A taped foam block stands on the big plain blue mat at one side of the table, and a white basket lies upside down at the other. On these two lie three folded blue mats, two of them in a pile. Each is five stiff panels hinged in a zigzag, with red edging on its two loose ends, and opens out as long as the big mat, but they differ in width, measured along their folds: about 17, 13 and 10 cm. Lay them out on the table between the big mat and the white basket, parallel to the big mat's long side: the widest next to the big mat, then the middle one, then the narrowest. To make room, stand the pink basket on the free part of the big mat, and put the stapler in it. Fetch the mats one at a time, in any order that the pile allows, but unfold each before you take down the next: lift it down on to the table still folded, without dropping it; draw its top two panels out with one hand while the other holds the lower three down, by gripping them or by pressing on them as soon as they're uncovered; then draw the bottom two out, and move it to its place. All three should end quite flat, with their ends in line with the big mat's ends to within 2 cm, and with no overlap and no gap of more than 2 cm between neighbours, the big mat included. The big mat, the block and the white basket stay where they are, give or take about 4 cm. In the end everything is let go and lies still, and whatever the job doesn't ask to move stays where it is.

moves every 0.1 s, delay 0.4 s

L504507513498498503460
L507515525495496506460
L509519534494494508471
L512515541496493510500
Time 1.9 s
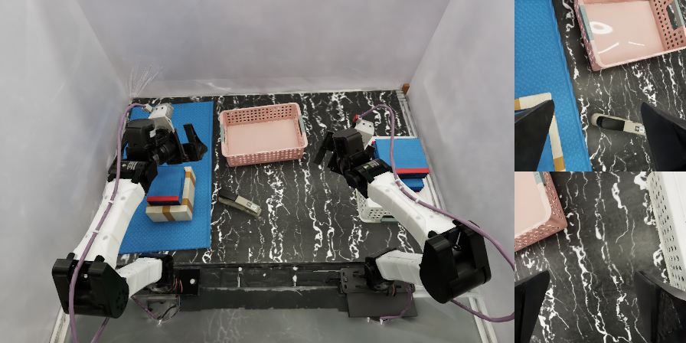C559 R548704382504563578593526475090 L440684383533551580592466483090

L510507544500491510500
L509502546502491510500
L509504547502490510500
L509506547502490510500
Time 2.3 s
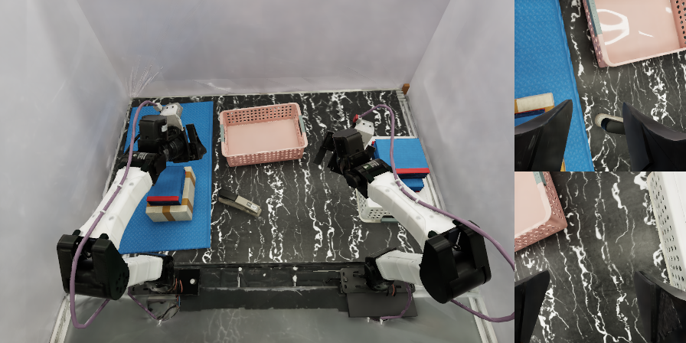C559 R548704382504563578593526475090 L443694389527562574595472489050

L509506545502490509500
L510508545502491509500
L510507544503491508500
L510506542503491508500
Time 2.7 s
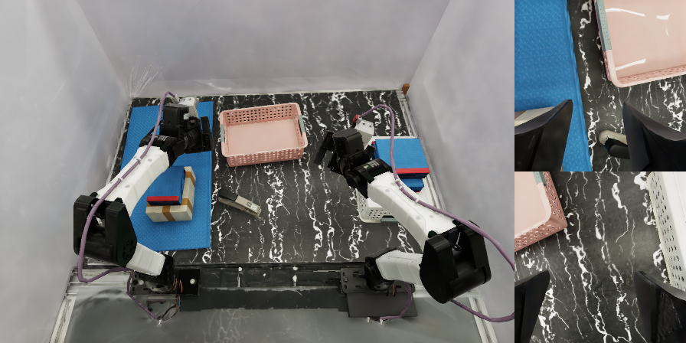C559 R548704382504563578593526475090 L446700401515568572598482496050

L507502531503493505500
L506500526503494504500
L504499522503495503500
L506499522503495503500
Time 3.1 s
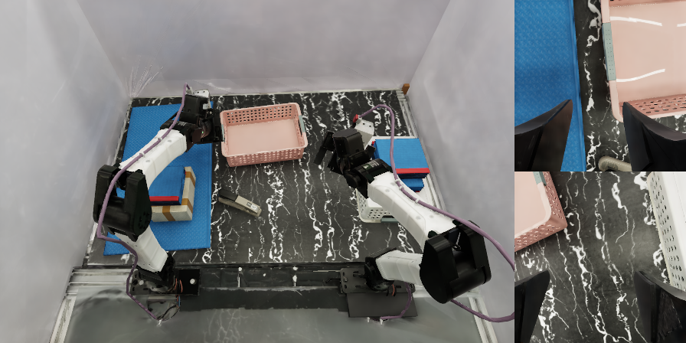C559 R548704382504563578593526475090 L450706413504571570600492503050

L507501519502496503500
L507502515501497502500
L505499513501497502500
L504498511502497502500
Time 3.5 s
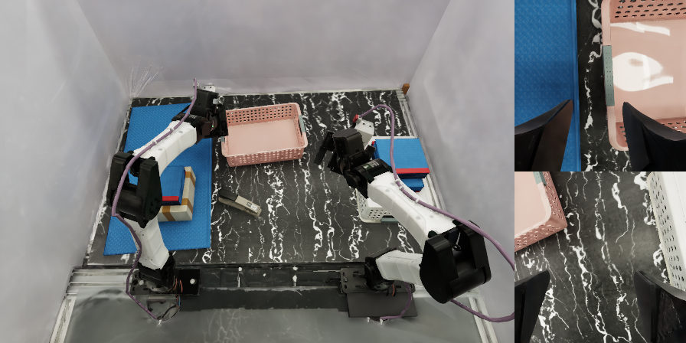C559 R548704382504563578593526475090 L451708419498570571600496507050

L504498511502497502500
L505499510501498502500
L506499510
L505497508
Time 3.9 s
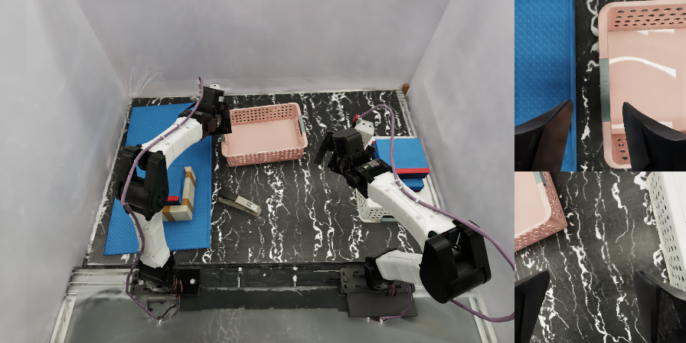C559 R548704382504563578593526475090 L452711423495571571600498509050

L503496504
L503495503
L503494503
L503494503
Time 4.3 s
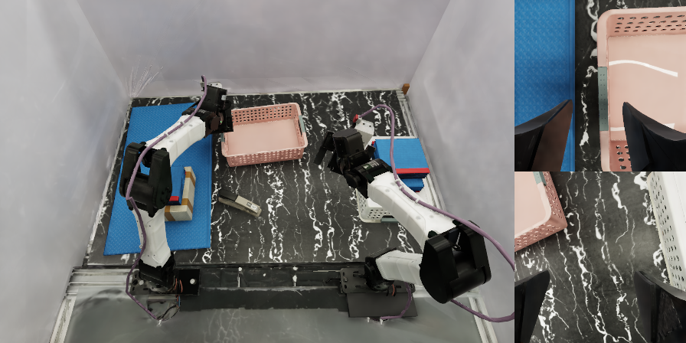C559 R548704382504563578593526475090 L453712425493571570600500510050

L503495503
L502498502
hold
L499502500
hold
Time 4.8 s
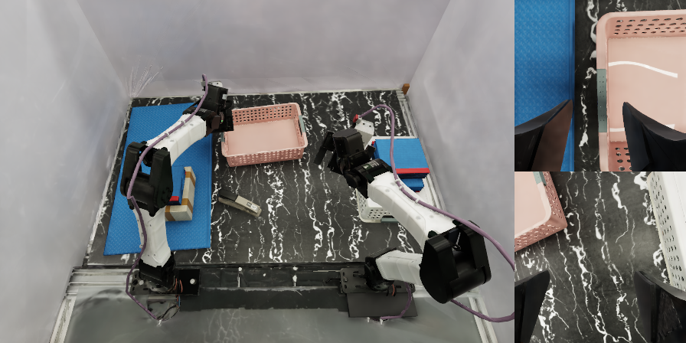C559 R548704382504563578593526475090 L453710426493570571599500510050

hold
hold
hold
L501510500
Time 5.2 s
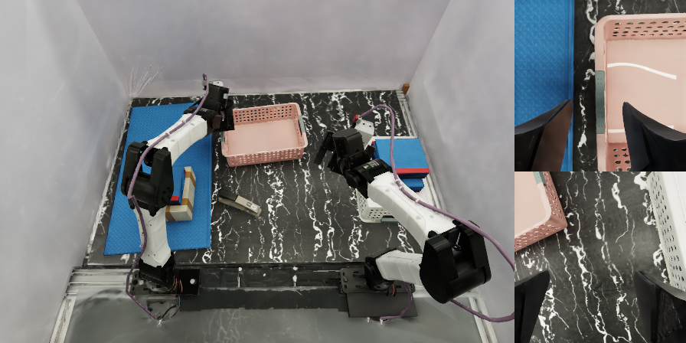C559 R548704382504563578593526475090 L453711426492570571599500511050

L501518501
L501522501
L501527500
L501526499
L502521500
L502517501
L502515501
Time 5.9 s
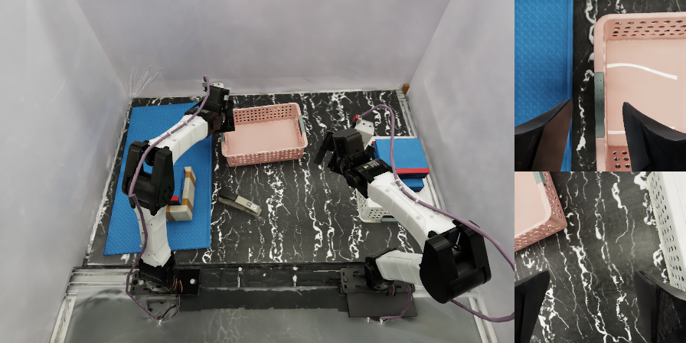C559 R548704382504563578593526475090 L453715426492570571599500511050

L502514500
L501515499501500500482
L501516499501500500482
L501515498501500500487
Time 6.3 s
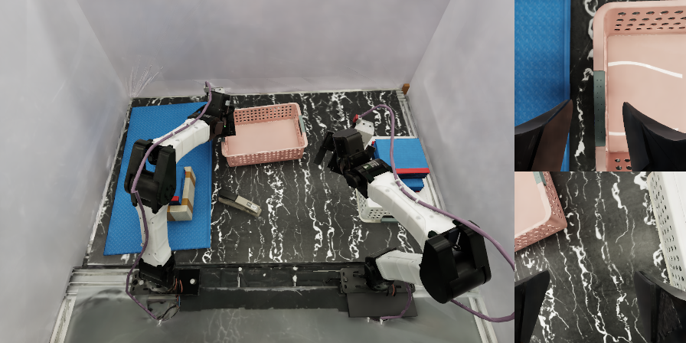C559 R548704382504563578593526475090 L454719426492570571599500511050

L501513498500500500467
L501509498500500500467
L501507499500500500479
L501506498500500500490
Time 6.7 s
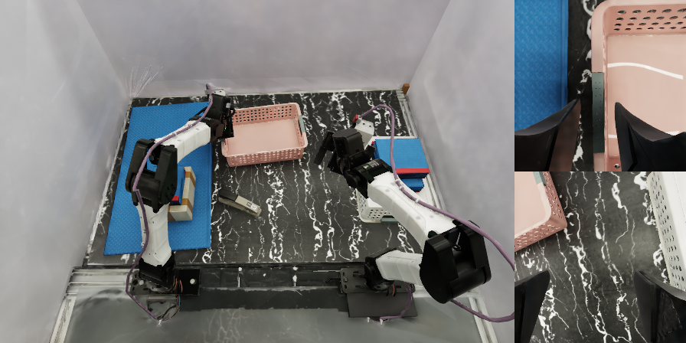C559 R548704382504563578593526475090 L454722426492570571599500511033

L501506499500500500490
L501506499500500500490
L500506498
L500506498
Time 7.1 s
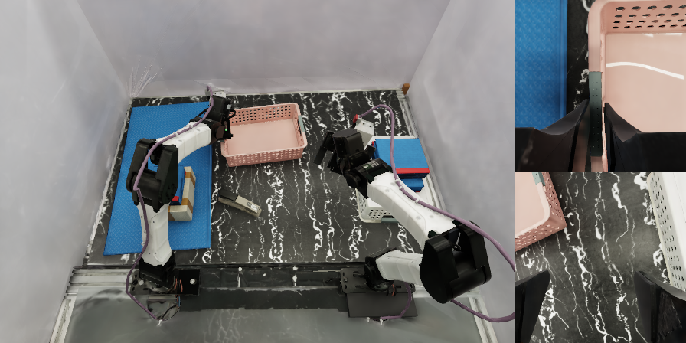C559 R548704382504563578593526475090 L454722426492570571599500511011

L500506498
L500506497
L500506496
L500506496
L500506496
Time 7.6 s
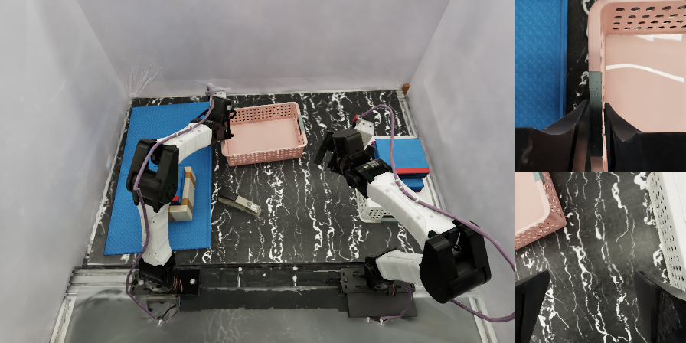C559 R548704382504563578593526475090 L454722427491568573599500512011

L500506496
L500506496
L500506496
L500490496
L499475496
L486471500
L473467505498501500490
L461463510
L452461514502502500490
L447458515503502500490
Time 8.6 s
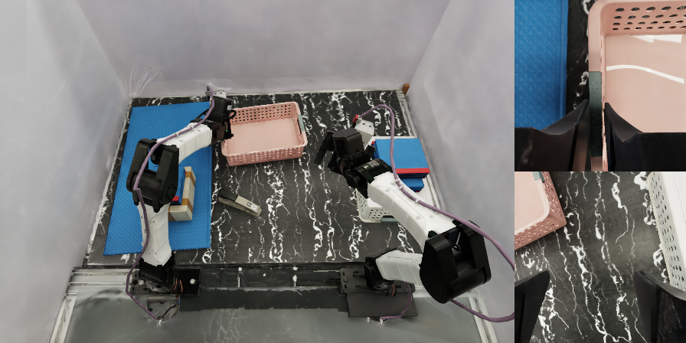C559 R548704382504563578593526475090 L454722426491570571599501512011

L450455516505503500490
L453452516506504500490
L453452517507503501490
L447450519508502501490
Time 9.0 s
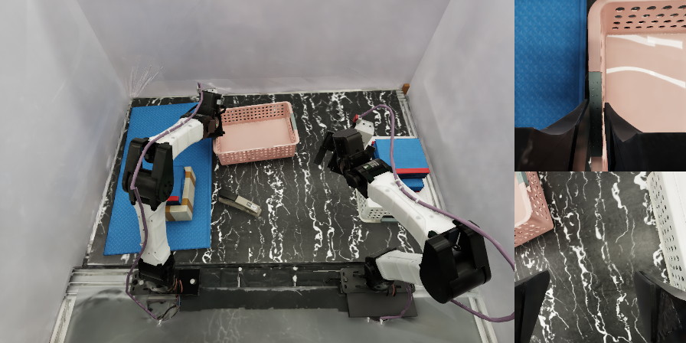C559 R548704382504563578593526475090 L443721428491573568599500512011

L442451520508500502490
L441454520509500502490
L448458520508502501490
L457464520508505499490
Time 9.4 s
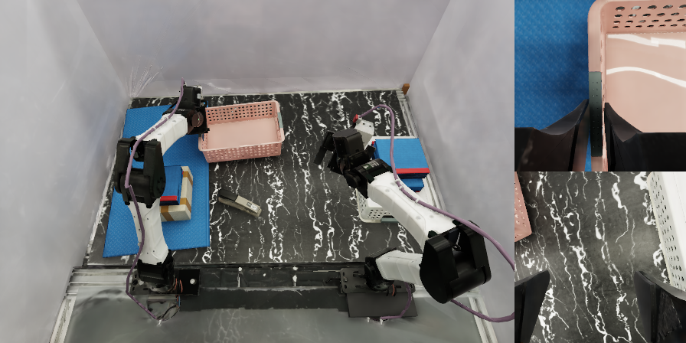C559 R548704382504563578593526475090 L431719431495575566600499509011

L460469520507506499490
L459473519507506499490
L457475518507506499490
L456474518507506499490
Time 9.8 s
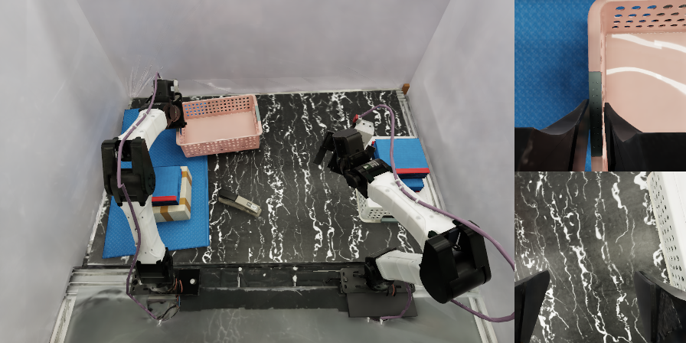C559 R548704382504563578593526475090 L412715434489574566599502514011

L456473518508506499490
L456473517509506499490
L456474515508506500490
L456475514508506500490
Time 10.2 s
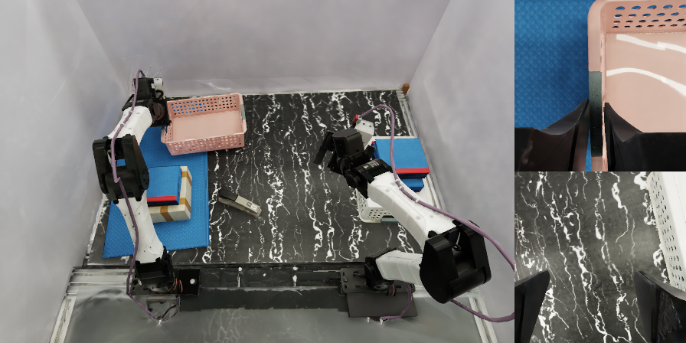C559 R548704382504563578593526475090 L398717436490575566599502513011

L456476514508506500490
L456477512509506500490
L456478511508507500490
L455478509509507500490
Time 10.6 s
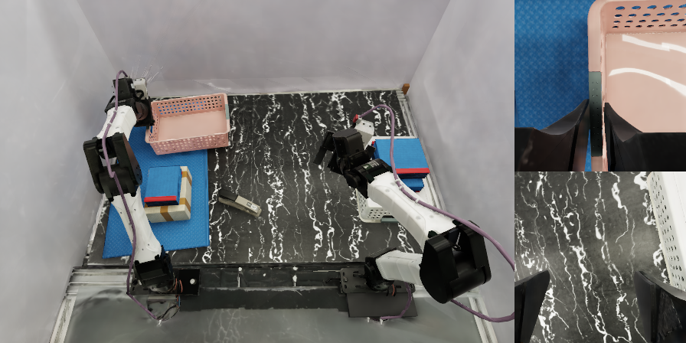C559 R548704382504563578593526475090 L383718438491574566599501512011

L456479508508506501490
L461480504507506501490
L467481504506505501490
L480487503506505501490
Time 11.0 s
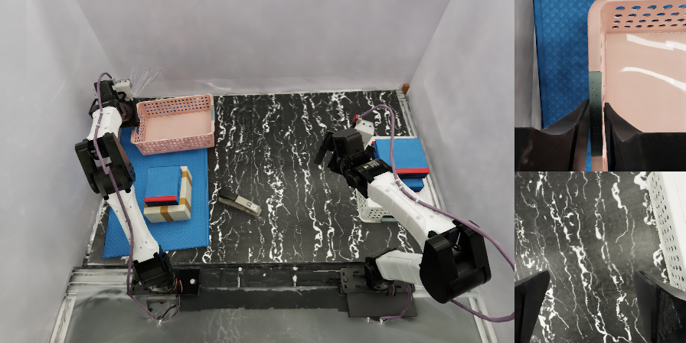C559 R548704382504563578593526475090 L370720440492573568599500511011

L489491503505504501490
L495495502504504501490
L496497502504503501490
L496499501503503501490
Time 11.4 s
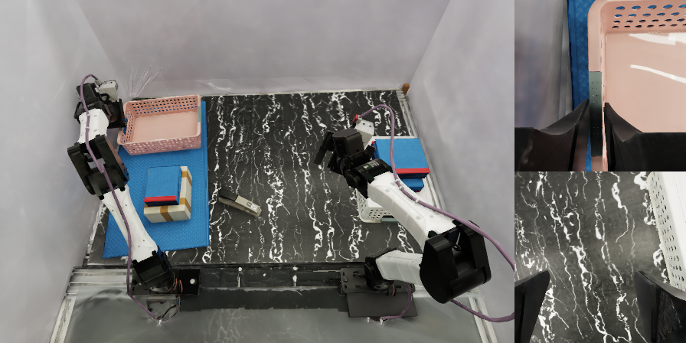C559 R548704382504563578593526475090 L359721440494571570600500509011

L496502502503502501490
L496504501503502501490
L496507501503502501490
L496509501
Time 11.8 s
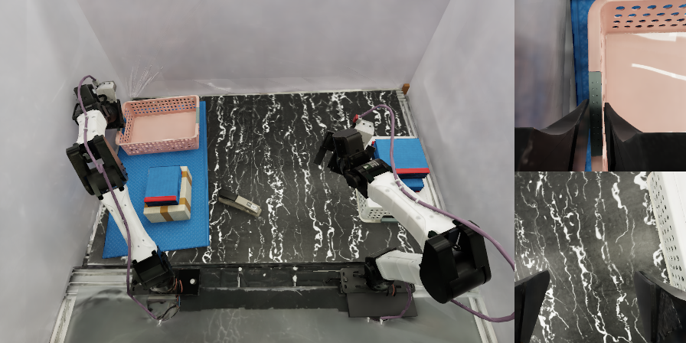C559 R548704382504563578593526475090 L359721441494570571600500508011

L496509501
L496508500
L497509499
L497509499
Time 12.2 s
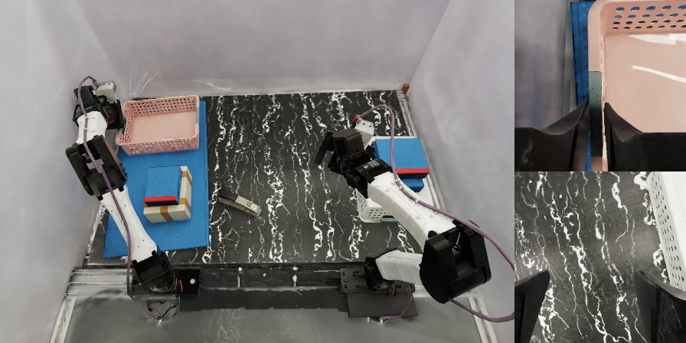C559 R548704382504563578593526475090 L359721441495568573600500507011

L497509498
L497509498
L497509498
L497509498
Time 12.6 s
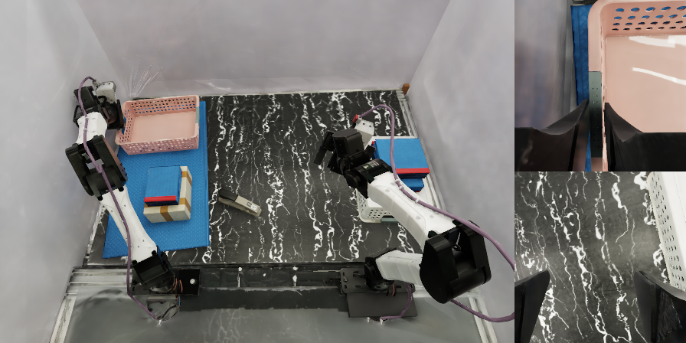C559 R548704382504563578593526475090 L359721441495567574600500507011

L497509498498501500526
L497509497498501500526
L497509497498501500523
L497500498
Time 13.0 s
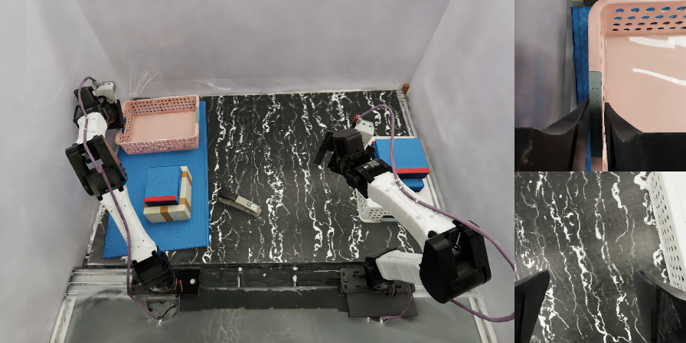C559 R548704382504563578593526475090 L359721442495567574600500507011

L496490500
L496487501502501502500
L496487501502501502500
L496466501
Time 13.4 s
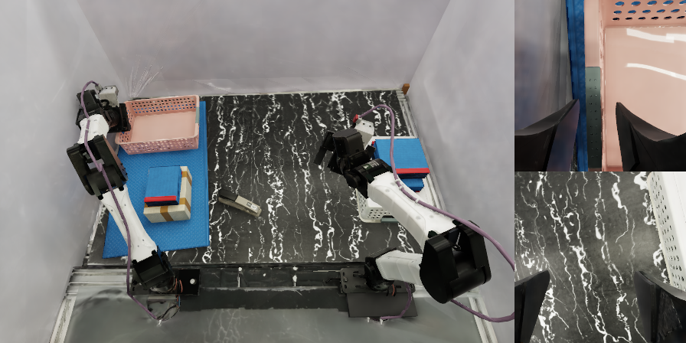C559 R548704382504563578593526475090 L359727441496570571600499507036

L497445501
L499433484
L503432465
L520452456497504501500
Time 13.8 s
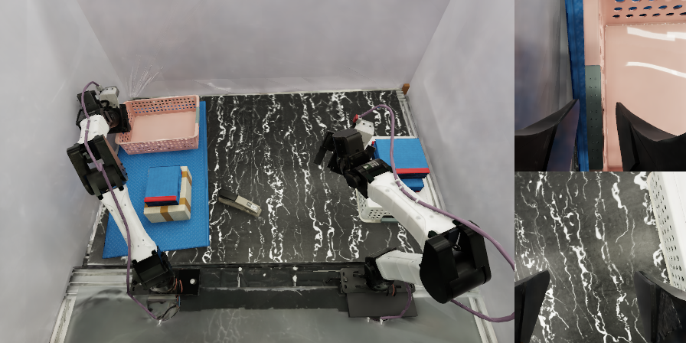C559 R548704382504563578593526475090 L359727440496570571600500506036

L532461462495508502500
L543470474494512504500
L539486483494510503500
L545493482492511503500
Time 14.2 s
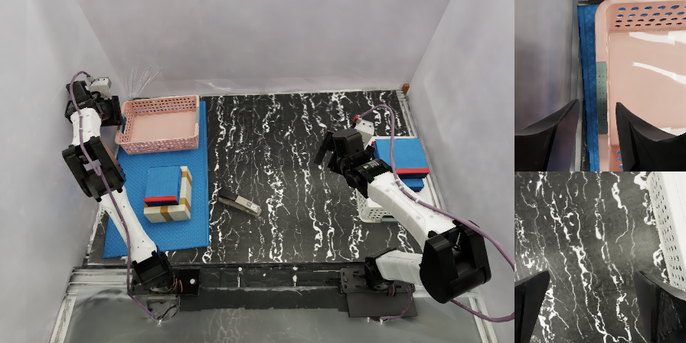C559 R548704382504563578593526475090 L358711434495570571600501507036

L545492479492512504500
L545486474492512506500
L535482479495509506500
L535479478496509506500
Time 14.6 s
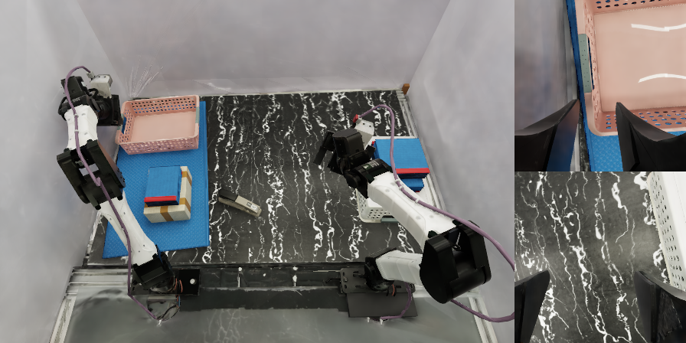C559 R548704382504563578593526475090 L367705429499573569600504497036

L536482476495510506500
L540486471493511506500
L534488476494509505500
L535487475494510506500
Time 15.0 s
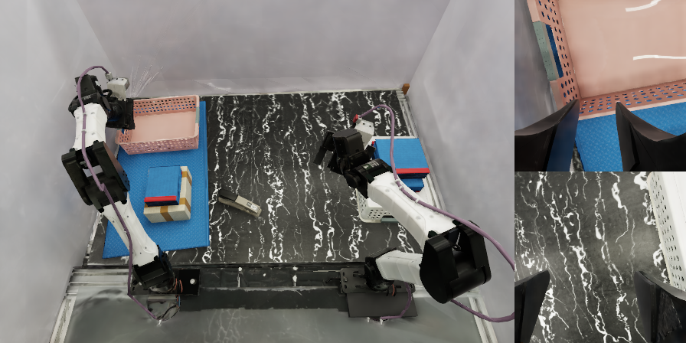C559 R548704382504563578593526475090 L378702424503577564599508486036

L534488472494510506500
L539490467493511507500
L532490472495509505500
L532489472495510505500
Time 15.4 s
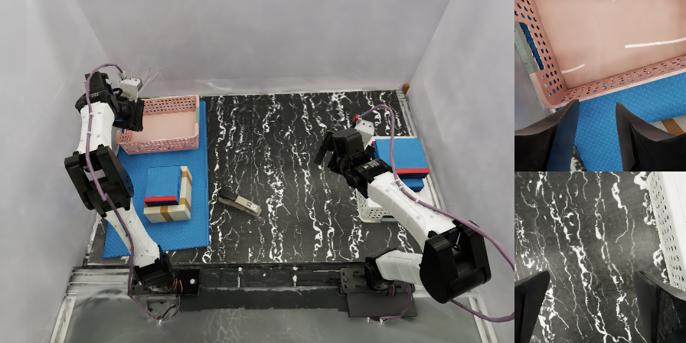C559 R548704382504563578593526475090 L387699418506580560596511476036

L531490470495510506500
L536493465494511507500
L531495470495509505500
L531494469496510505500
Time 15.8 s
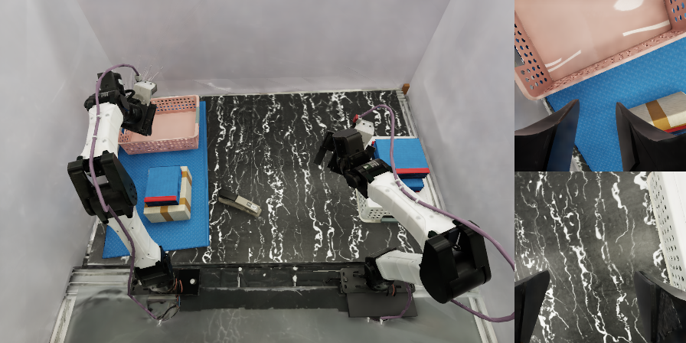C559 R548704382504563578593526475090 L398696412509583555593514465036

L529495468496510506500
L533498462494512506500
L528497470495510505500
L528498469495511505500
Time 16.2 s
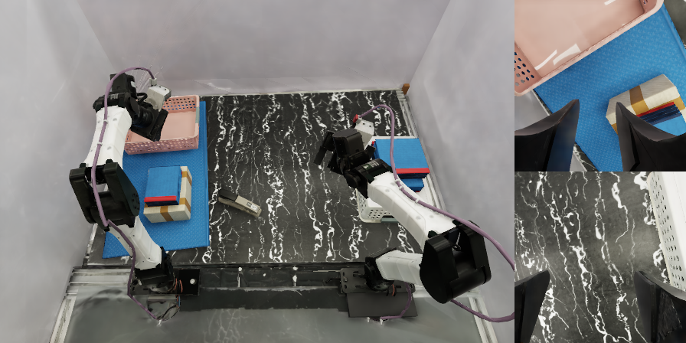C559 R548704382504563578593526475090 L407694405511585551588516454036

L526502466495510506500
L531506460494512507500
L526503466495510505500
L525503467496511505500
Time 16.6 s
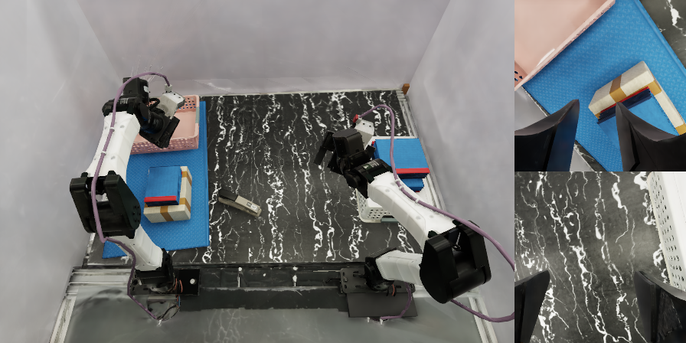C559 R548704382504563578593526475090 L416693397513587548581518445036

L522506467496511505500
L527512460494513506500
L523509468495511505500
L521510468496511505500
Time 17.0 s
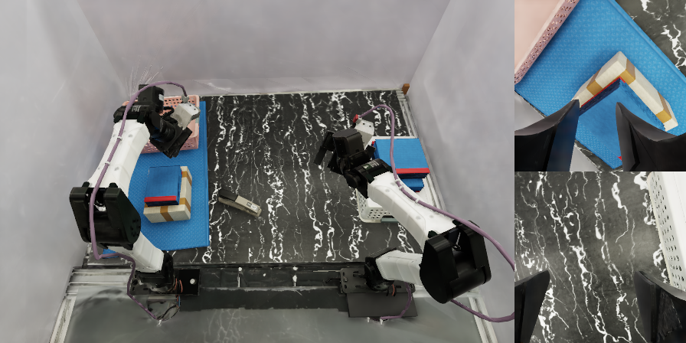C559 R548704382504563578593526475090 L425694389514589543573520435036

L519514467495510505500
L523519461494513506500
L520513470496511505500
L518515471496511505500
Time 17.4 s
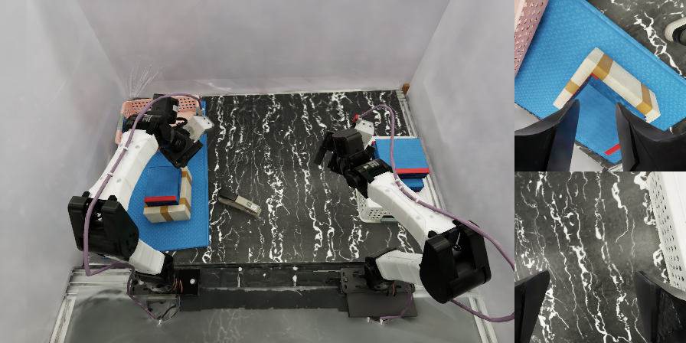C559 R548704382504563578593526475090 L433696380516591538564519425036

L515519470495510505500
L519525464494512505500
L516519472496510504500
L514519474497510504500
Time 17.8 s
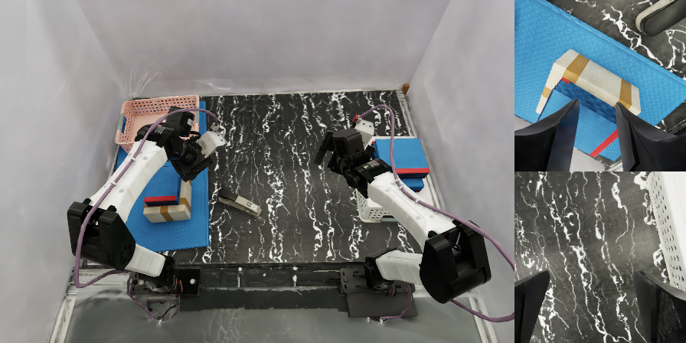C559 R548704382504563578593526475090 L440701372517593532553518417036

L513521475497510504500
L515528469495512505500
L513522475496510504500
L510523476496509504500
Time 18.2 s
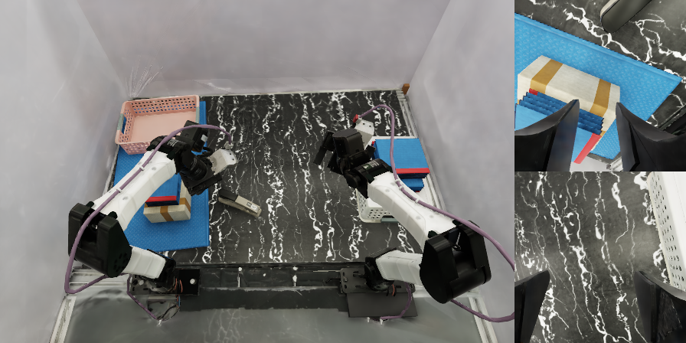C559 R548704382504563578593526475090 L445707362517596523543514411036

L509524475496509503500
L509529470494510504500
L507524473495509504500
L505520478495507503500
